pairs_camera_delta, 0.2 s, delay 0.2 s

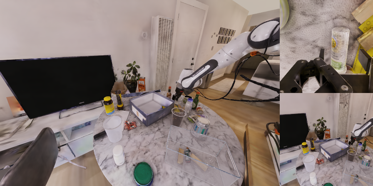R 371 84 921, -10 83 55, -77 28 -57, 63. Camera 527, -3 -90 -44

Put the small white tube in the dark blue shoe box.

position x=-8 y=+7 z=+19 rotation rx=+1.7 ry=-1.0 rz=-0.3 grip=-3
